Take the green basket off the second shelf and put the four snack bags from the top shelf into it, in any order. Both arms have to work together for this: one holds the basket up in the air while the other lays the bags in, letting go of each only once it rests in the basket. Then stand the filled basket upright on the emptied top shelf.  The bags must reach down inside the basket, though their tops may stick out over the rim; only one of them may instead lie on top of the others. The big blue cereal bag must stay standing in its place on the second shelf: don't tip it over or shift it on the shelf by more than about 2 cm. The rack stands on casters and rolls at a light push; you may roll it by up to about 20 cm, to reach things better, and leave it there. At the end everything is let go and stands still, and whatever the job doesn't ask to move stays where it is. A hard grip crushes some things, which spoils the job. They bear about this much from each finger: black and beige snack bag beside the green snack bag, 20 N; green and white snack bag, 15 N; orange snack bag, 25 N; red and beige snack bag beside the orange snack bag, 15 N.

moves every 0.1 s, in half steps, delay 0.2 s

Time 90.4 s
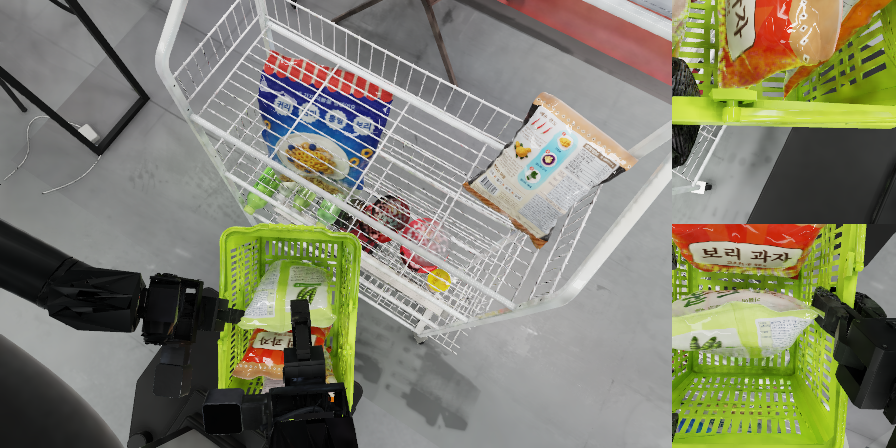C573 R487685262487582556501444583098e555589193 L450723265523597503404522515007e365618289

R588416551496516505500e519426445
R589414553497516504500e511432447
R587414549498516505500
R590418550499516503500
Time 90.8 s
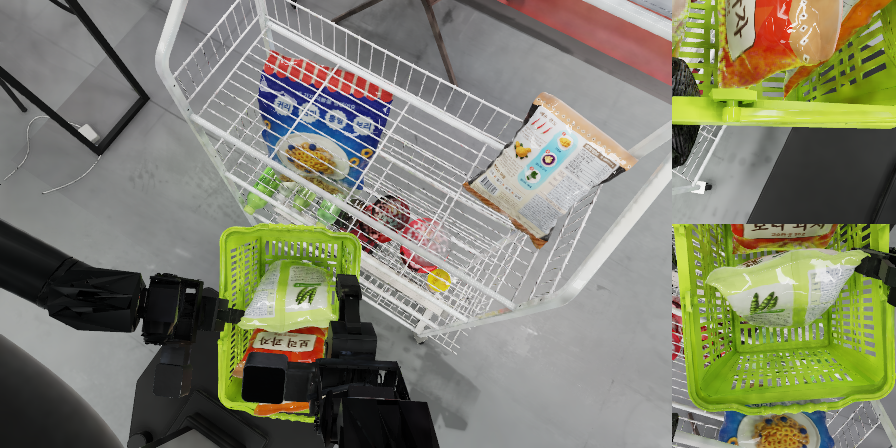C573 R503670270489585552512449585098e559574185 L450723265523597503404522515007e365618289

R592418555498516501500
R581438550499514503500
R575456549502512499500
R568470539500512500500
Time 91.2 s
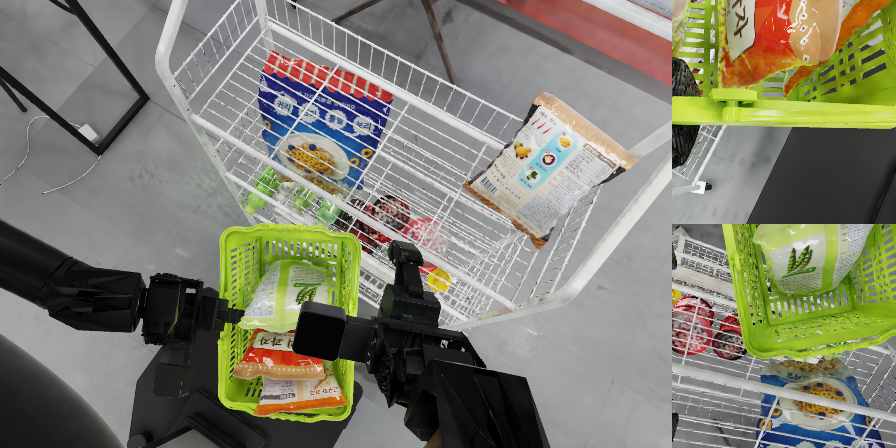C573 R519656279492586550523452585098e560565179 L450723265523597503404522515007e365618289

R543480527500506500500
R546488528502508499500
R553492533500510500500
R565490542499512498500
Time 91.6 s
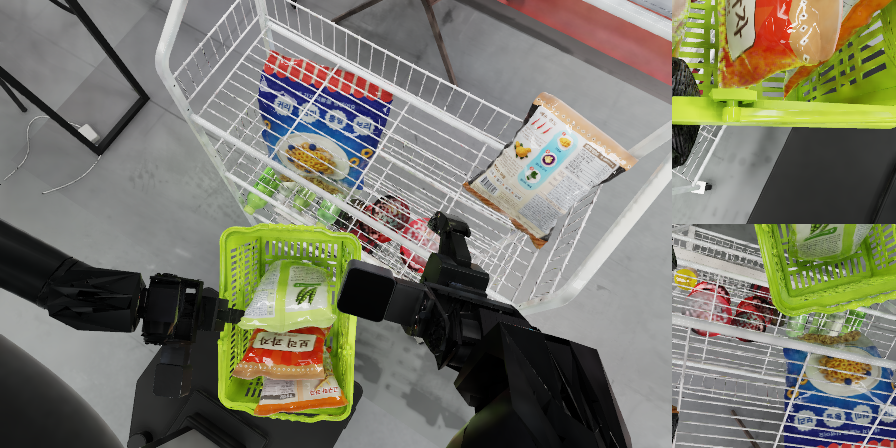C573 R529653284494586550529453584098e561562180 L450723265523597503404522515007e365618289

R544492531500508500500
R545494530502508499500
R554496535500510500500
R564494543500512500500
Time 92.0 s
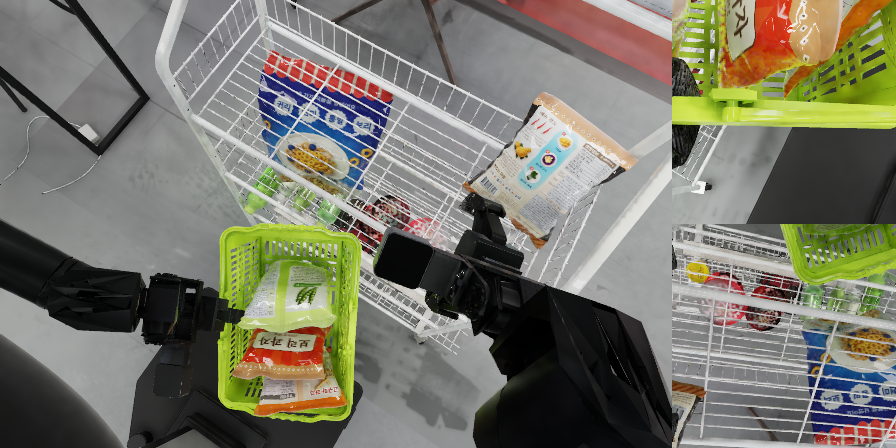C573 R540651290498586550534453582098e562562183 L450723265523597503404522515007e365618289

R545494533500508500500
R545496530499508498500e502514517
R553496536500510500500e502518521
R562498540500512500500
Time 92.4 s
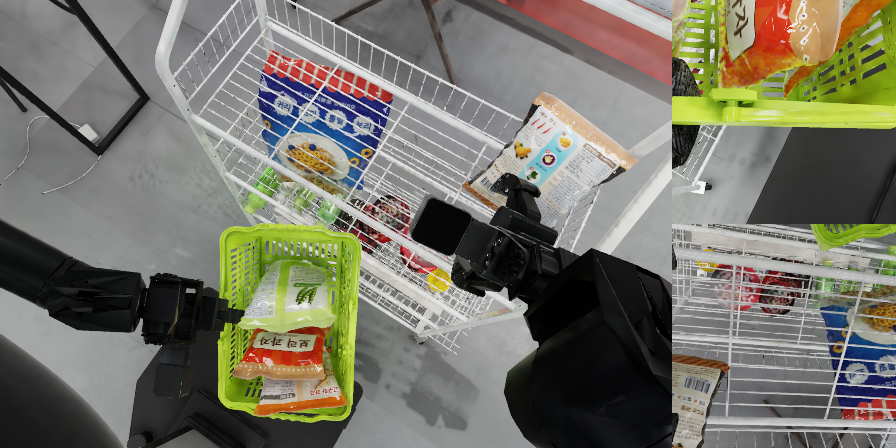C573 R552650298502587550540454579098e562564187 L450723265523597503404522515007e365618289

R543500527500508500500
R543498530500508500500
R553496536498510501500
R564492543500512500500
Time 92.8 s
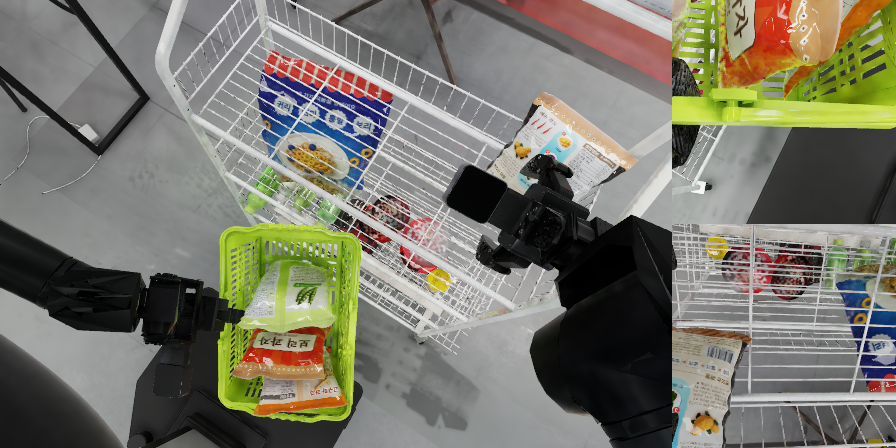C573 R562650304505587549546454576098e563566192 L450723265523597503404522515007e365618289

R544494531500510500500
R541494530496508502500
R546492541496506505500
R557484549497508504500
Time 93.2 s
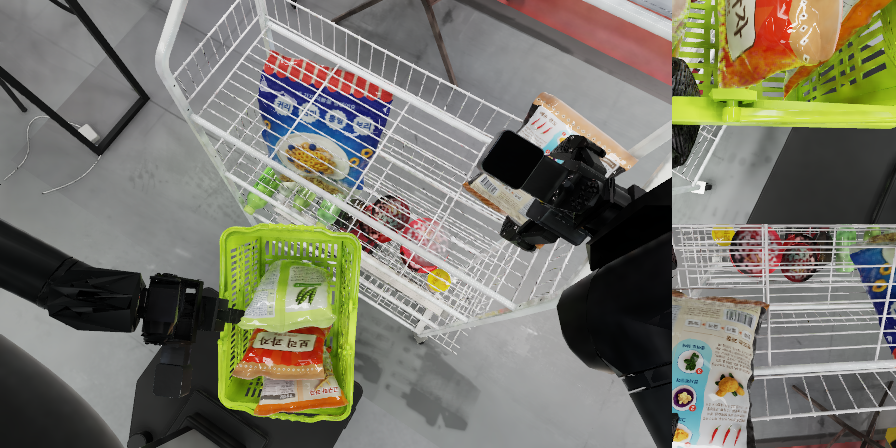C573 R570650310507588547550456574098e563567198 L450723265523597503404522515007e365618289

R541488535496506502500
R529490530495504503500
R527490529493502504500
R527490529495502503500
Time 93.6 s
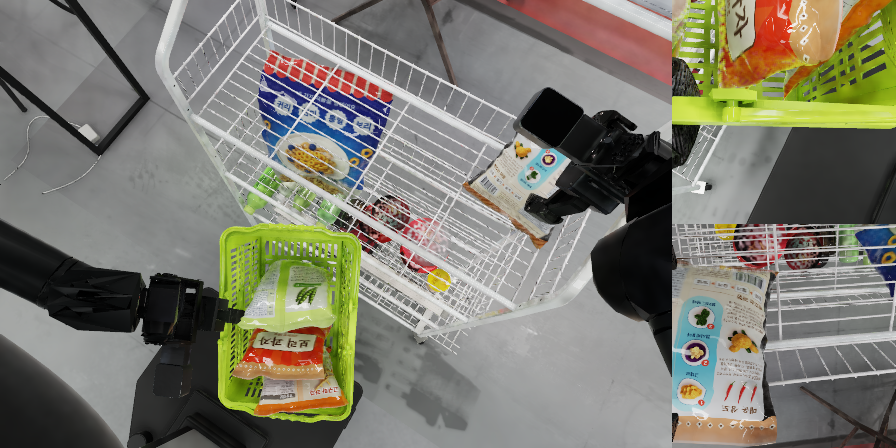C573 R578647317506590544554460574098e563567207 L450723265523597503404522515007e365618289

R521492523496502502500e493510531
R516496517496500502500e494510523
R509498513
R510498511497502504500
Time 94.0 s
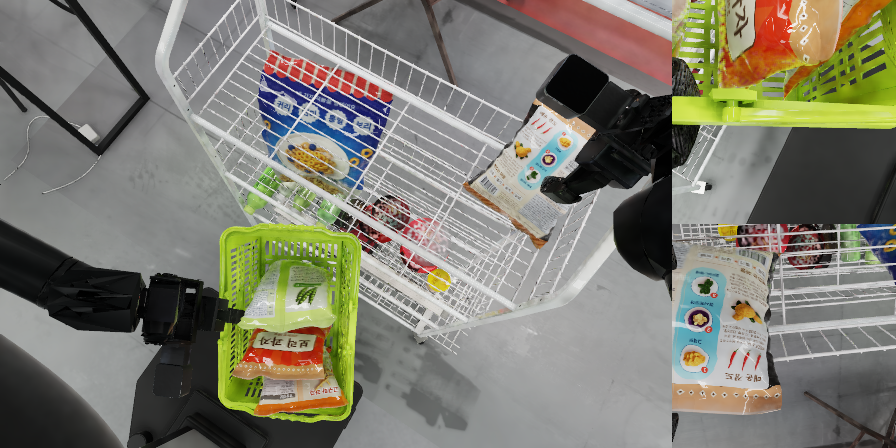C573 R583645322505591541556463574098e562568213 L450723265523597503404522515007e365618289

R509496513
R507494514496500502500
R507494512
R507496512498500501500
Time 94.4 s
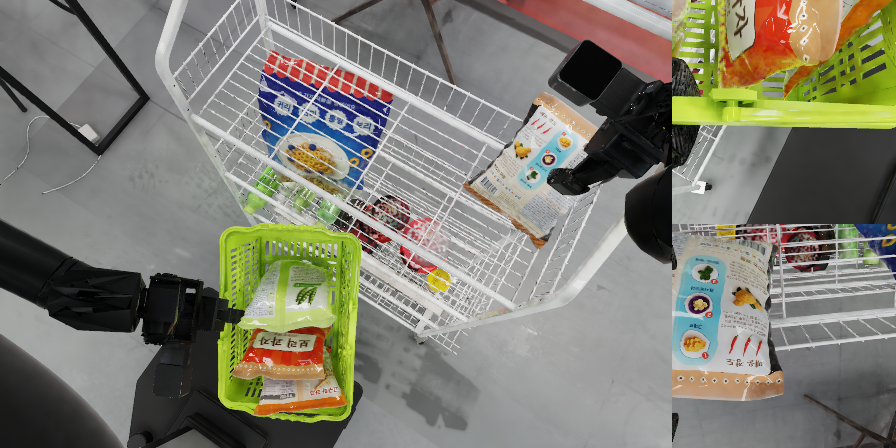C573 R585645324503592539557466575098e561568217 L450723265523597503404522515007e365618289

R505500504
hold
hold
hold
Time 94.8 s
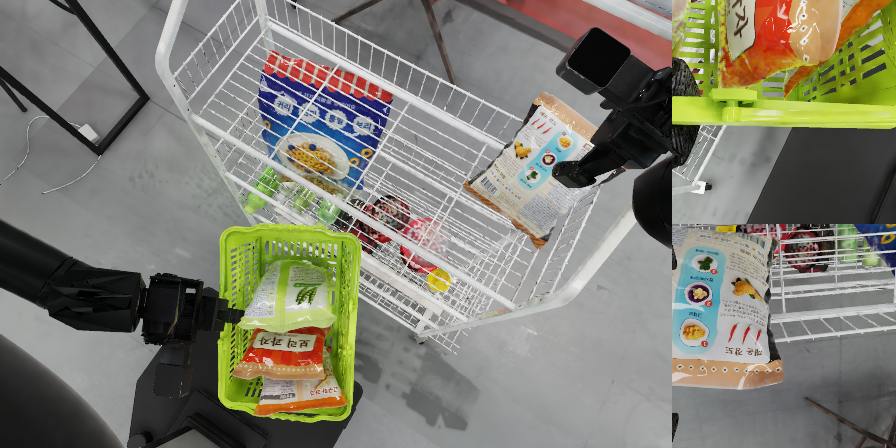C573 R586644325503592539557467575098e560568219 L450723265523597503404522515007e365618289

R500506504
R505512509498500501500
R508524511495500503500
R513534511493500504500
R507542505490500507500
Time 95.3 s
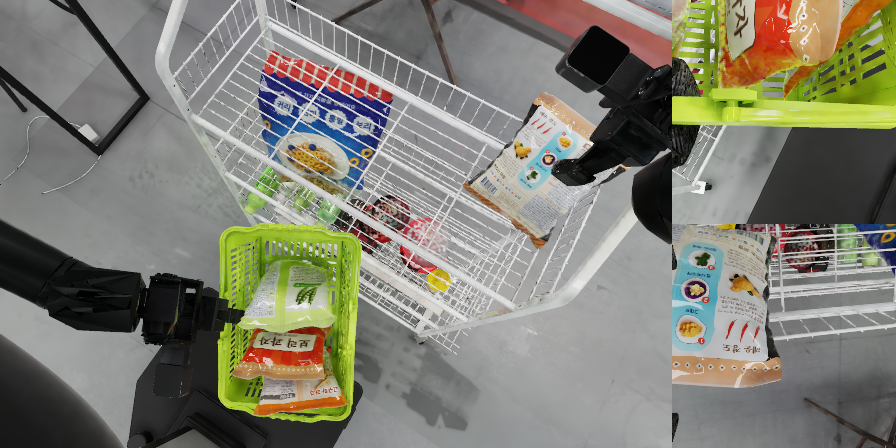C573 R587647327501593537557469576098e559569224 L450723265523597503404522515007e365618289

R503548496487500509500
R492548481482502514494
R483546473479502516494
R478536466479502516489
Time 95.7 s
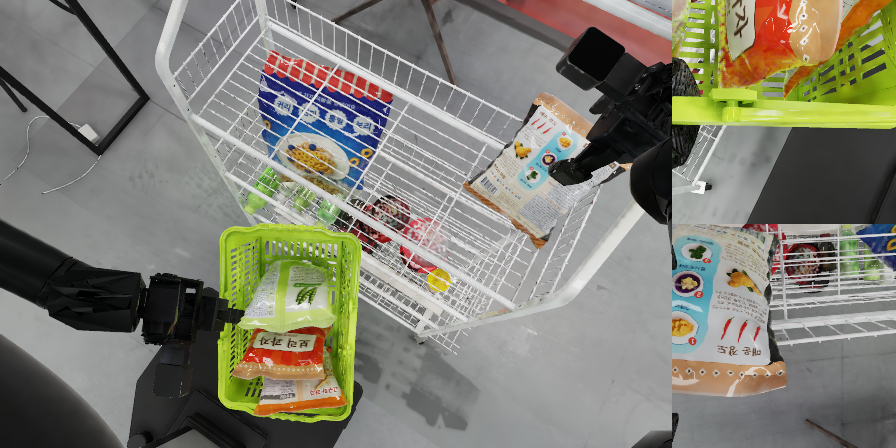C573 R586655326494596527559482579096e555571232 L450723265523597503404522515007e365618289

R471534461477500517489
R466530452476500515489
R468524451478502514489
R467516450480500513489
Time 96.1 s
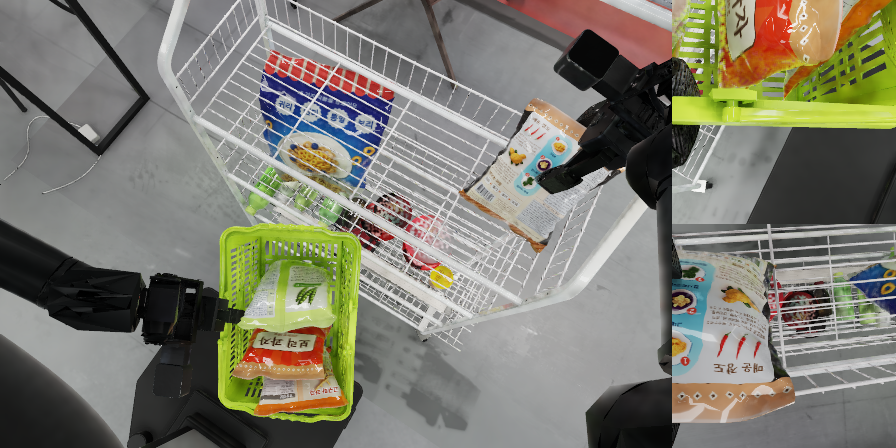C573 R581659321484598515560497580087e552572237 L450723265523597503404522515007e365618289

R466512452480500513489
R465510451480500513489
R465510455481500512489
R465508455481500512489
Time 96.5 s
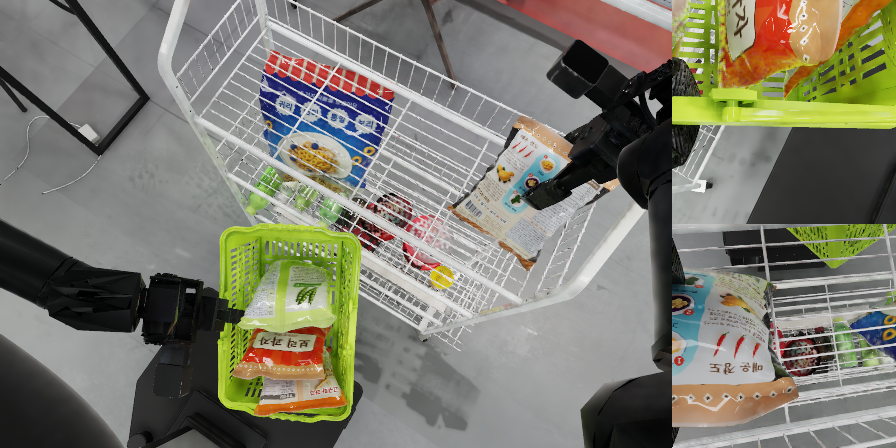C573 R574660311474597502560514579078e552572237 L450723265523597503404522515007e365618289

R466508452480500513489
R469508458483500511489
R471508463486500512489
R477508469489500508489
